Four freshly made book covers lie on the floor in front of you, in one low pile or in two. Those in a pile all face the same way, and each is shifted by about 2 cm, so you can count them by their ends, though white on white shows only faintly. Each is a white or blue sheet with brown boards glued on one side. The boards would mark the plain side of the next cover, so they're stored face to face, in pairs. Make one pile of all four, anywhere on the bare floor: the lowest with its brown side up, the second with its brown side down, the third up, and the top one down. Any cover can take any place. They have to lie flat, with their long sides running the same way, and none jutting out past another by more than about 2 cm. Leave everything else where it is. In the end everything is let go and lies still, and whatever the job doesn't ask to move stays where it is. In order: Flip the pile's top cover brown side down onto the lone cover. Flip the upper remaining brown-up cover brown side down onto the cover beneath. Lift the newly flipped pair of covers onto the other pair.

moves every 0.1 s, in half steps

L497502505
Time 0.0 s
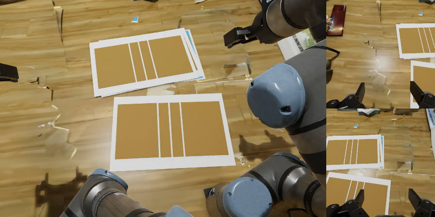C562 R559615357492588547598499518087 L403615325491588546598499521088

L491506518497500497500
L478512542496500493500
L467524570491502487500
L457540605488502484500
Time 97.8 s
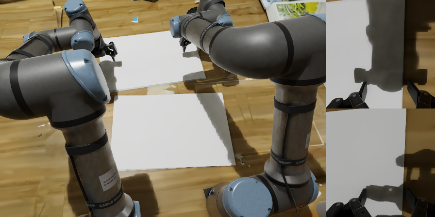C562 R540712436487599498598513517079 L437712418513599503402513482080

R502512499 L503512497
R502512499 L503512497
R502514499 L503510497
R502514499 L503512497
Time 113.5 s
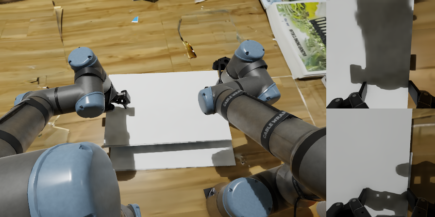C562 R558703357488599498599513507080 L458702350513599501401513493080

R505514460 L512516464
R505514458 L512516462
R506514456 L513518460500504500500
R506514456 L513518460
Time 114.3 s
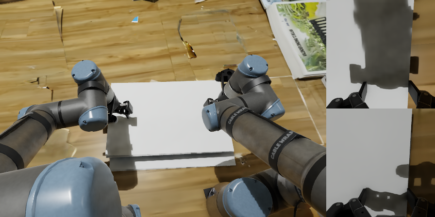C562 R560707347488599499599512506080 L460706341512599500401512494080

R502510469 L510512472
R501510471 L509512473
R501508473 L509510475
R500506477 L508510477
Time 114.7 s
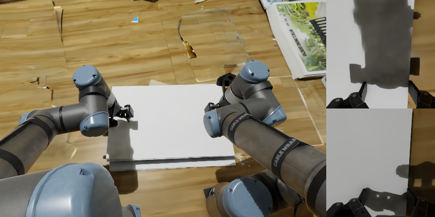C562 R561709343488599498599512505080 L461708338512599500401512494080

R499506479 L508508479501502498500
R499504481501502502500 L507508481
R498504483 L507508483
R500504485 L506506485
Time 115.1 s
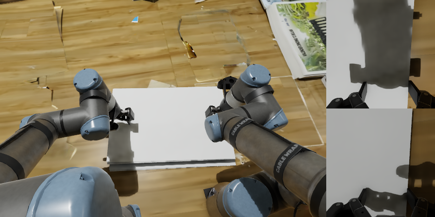C562 R562710340488599499599512505080 L461709336513599500401513495080

R497502487 L506506485
R497502489 L506504487
R497502489 L505504489
R496502491 L505504489
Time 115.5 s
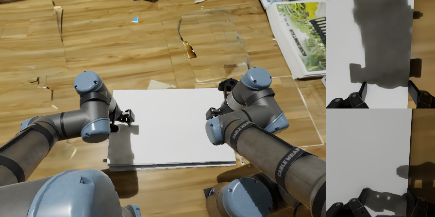C562 R562711339488599499599513504080 L462709334513599500401513495080

R496500491 L505504491
R496500493 L505504491
R498500493 L504504493
R497500495 L504502493
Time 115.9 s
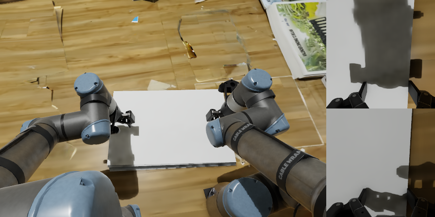C562 R562711338487599499599513504080 L462710334513599500401513495080

R497500495 L504502493
R497500495 L504502493
R498500493 L504502493
R496500493 L505502491
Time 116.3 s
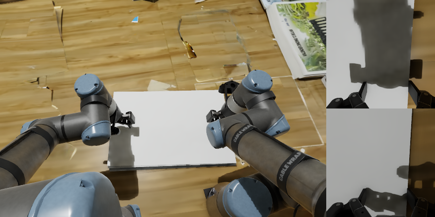C562 R563712337487599499599513504080 L462710333513599500401513495080

R496500493 L505502491
R496500493 L505502491
R497500495 L504502493
R497498497 L503502495
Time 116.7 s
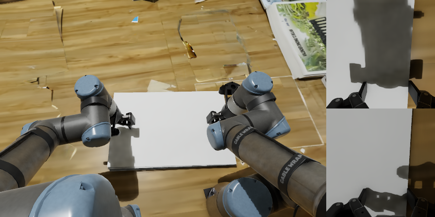C562 R563712336487599499599513504080 L462711332513599500401513495080

R496498499 L503502497
R496498501
R496498501
R496498501
R496498501
R496498501
R496498501
R496502501 L502504499
R496506501 L502510499
R498508501 L501512498
R502508501 L497512497
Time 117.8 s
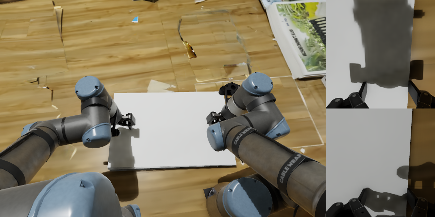C562 R563713336487599499599513504080 L462711332513599501401513495080

R508506502 L490508497
R512502501 L484504498
R516488502500500500508 L482490499500502500507
R516476502500500500508 L482478499500502500507
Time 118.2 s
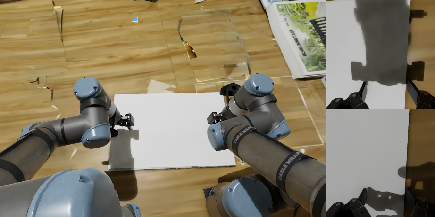C562 R564713336487599499599513505079 L461712332513599500401513495080

R516460502500500500508 L482462497500502500507
R518446503502500501508 L479448501500500500507
R531414502 L467416499
R541386503 L455388498
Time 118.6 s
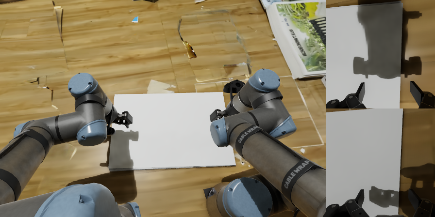C562 R566709336487599499599513505087 L459707331513599500401513496087

R557358503 L440358498
R567338504 L429338495
R555368502 L441370495
R539406500 L458408495
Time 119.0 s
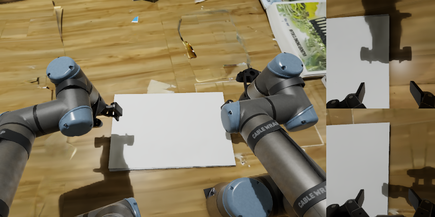C562 R573691337487599499599513505087 L452689331514599500401514496087

R523444498 L474446495
R511470499 L486474498
R504484499 L492488500
R502490501 L496494501
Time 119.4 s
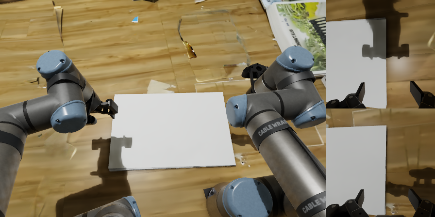C562 R576686336487599499599513505087 L450685331514599500401514496087

R500494500 L496496499
L498498499
hold
hold
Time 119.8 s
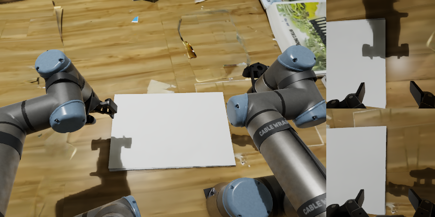C562 R576685336487599500599513505087 L449684331513599500401513496087

hold
hold
hold
hold
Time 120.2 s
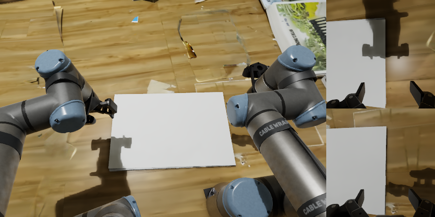C562 R576685336487599500599513505087 L449684331513599500401513496087

hold
hold
hold
hold
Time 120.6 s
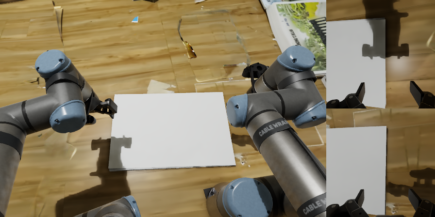C562 R575685336487599500599513505087 L449684331513599500401513495087

hold
hold
hold
hold
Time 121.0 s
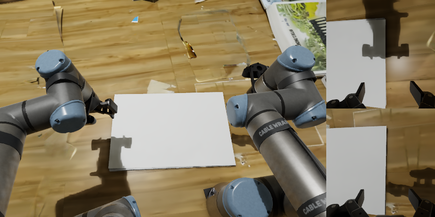C562 R575685336487599500599513505087 L449684331513599500401513496087

done
